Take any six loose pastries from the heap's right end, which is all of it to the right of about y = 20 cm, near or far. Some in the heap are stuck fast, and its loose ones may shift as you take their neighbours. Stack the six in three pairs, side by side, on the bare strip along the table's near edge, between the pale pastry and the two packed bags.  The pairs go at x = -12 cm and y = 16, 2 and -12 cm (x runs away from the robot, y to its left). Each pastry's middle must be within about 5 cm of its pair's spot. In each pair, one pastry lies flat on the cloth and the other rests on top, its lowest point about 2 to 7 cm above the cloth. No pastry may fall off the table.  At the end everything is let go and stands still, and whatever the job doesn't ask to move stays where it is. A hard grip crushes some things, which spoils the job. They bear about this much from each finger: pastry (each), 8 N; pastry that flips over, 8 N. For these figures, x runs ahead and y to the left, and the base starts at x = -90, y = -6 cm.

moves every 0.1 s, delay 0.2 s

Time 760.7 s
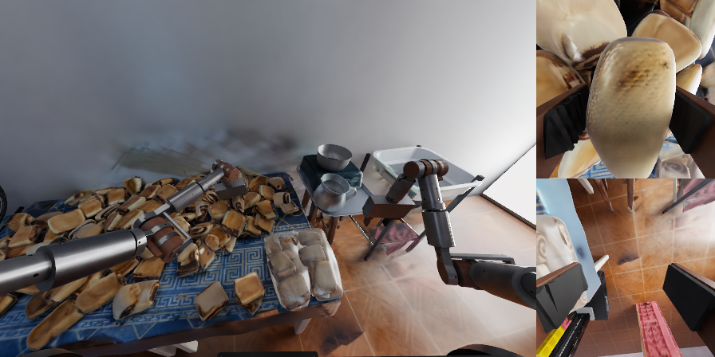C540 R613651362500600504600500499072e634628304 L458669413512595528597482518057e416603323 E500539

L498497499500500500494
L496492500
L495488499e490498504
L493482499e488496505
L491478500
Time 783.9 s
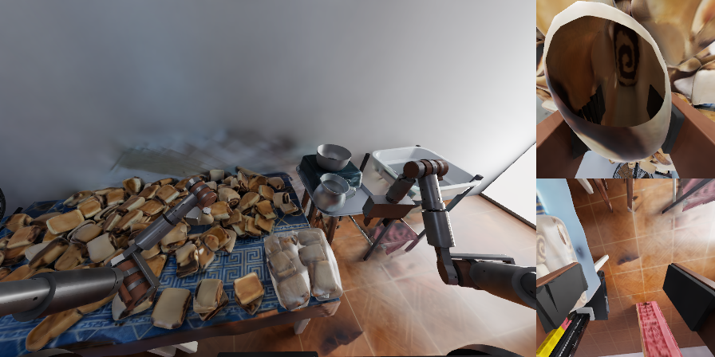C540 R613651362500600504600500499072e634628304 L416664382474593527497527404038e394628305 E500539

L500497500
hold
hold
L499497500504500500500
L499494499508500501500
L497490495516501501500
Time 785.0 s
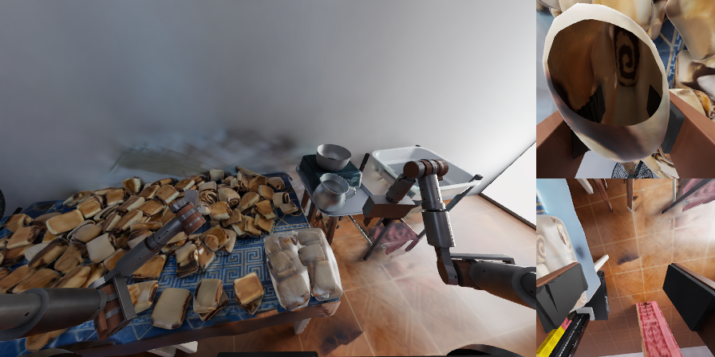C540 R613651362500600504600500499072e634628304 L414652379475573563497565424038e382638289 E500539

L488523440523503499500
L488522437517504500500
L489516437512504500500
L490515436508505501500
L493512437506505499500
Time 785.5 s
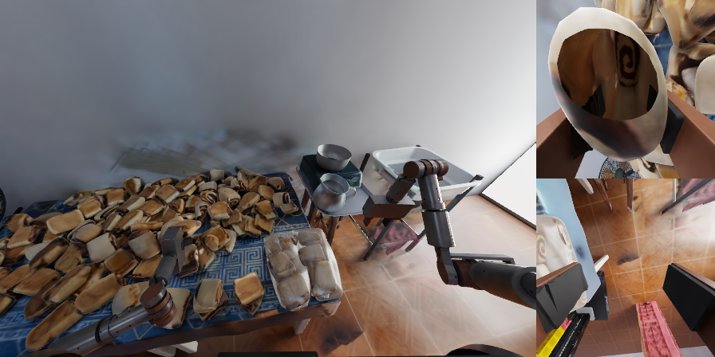C540 R613651362500600504600500499072e634628304 L408659351479537591499593462038e358644247 E500539

L494512436503505499500
L497511437500505498500
L499511437499505497500
L501512438498505497500e485475457
L502515439496506497500e488475458
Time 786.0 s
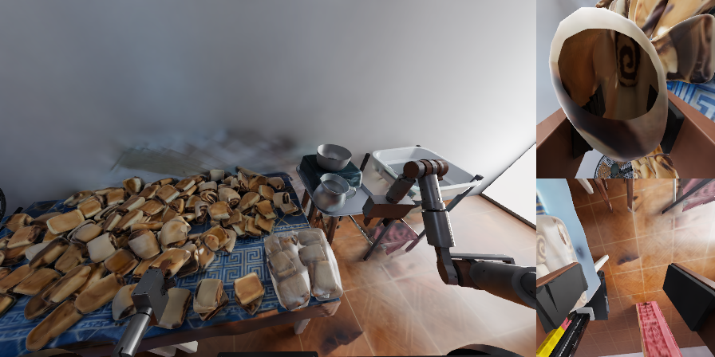C540 R613651362500600504600500499072e634628304 L406664318489529595499595470037e343634223 E500539

L501519454496504498500
L502522468497503499500
L501520484
L500519496e505499491
L500517501e507501491
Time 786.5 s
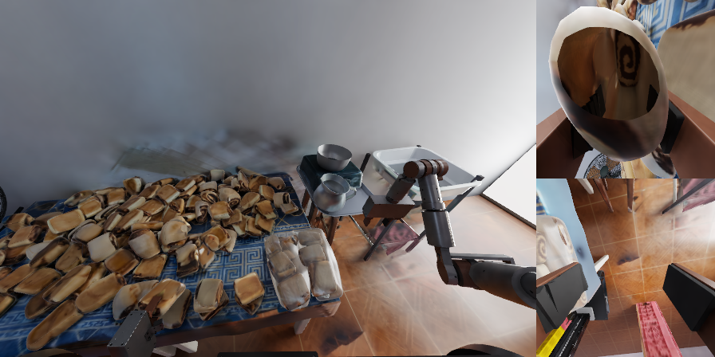C540 R613651362500600504600500499072e634628304 L408673295497534594501594466037e339625209 E500539

L499514502
L500503503499500500518
L500493504500500499518
L499494502500500499505
hold
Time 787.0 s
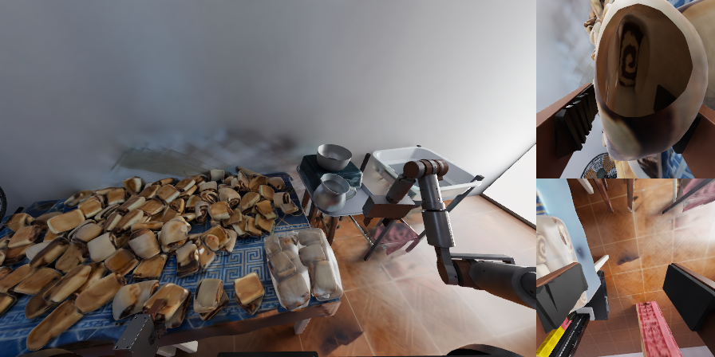C540 R613651362500600504600500499072e634628304 L408679295497535594501594465053e340626207 E500539

Le502499495
Le502499495
hold
hold
hold
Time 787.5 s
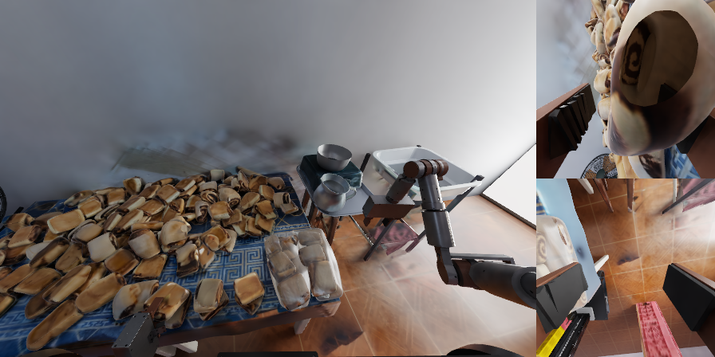C540 R613651362500600504600500499072e634628304 L407678295498535594502594465055e340625207 E500539

L501501493
L501503486
L500503477
L500502471
L500495470
L500488472e501485476
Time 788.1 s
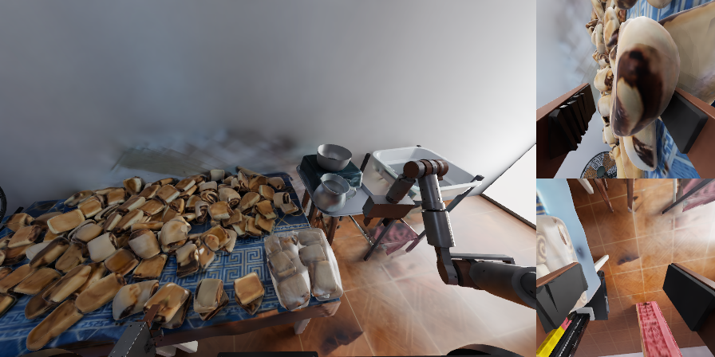C540 R613651362500600504600500499072e634628304 L408679289498535594501594465055e340623203 E500539

L498472478e495478475
L494457483
L483456489
L474460493
L479472496
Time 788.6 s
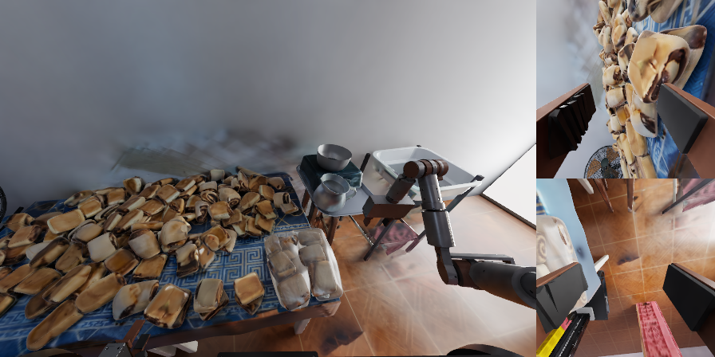C540 R613651362500600504600500499072e634628304 L406665277498535594502594465055e338614194 E500539

L487484498e487480498
L494493499e496489496
L498498499
hold
hold
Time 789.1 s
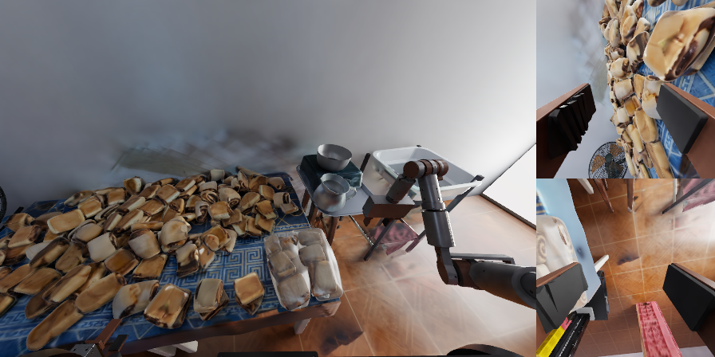C540 R613651362500600504600500499072e634628304 L398654275497535594502594465055e329603193 E500539

hold
hold
hold
hold
hold
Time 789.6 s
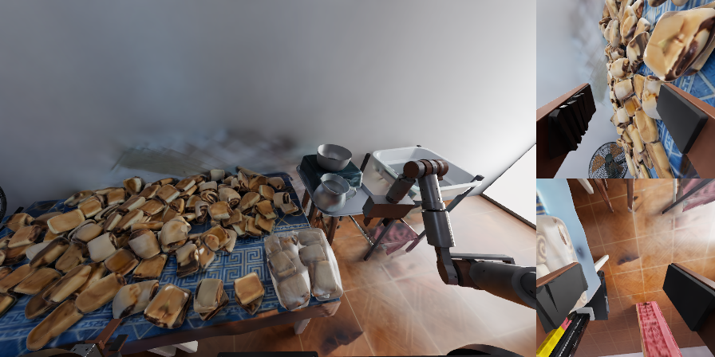C540 R613651362500600504600500499072e634628304 L398654275497535594502594465055e329603193 E500539

hold
hold
hold
hold
hold
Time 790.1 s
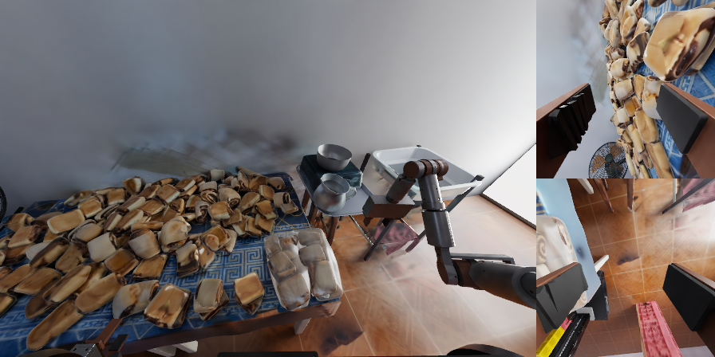C540 R613651362500600504600500499072e634628304 L398654276497535594502594465055e329603193 E500539

done
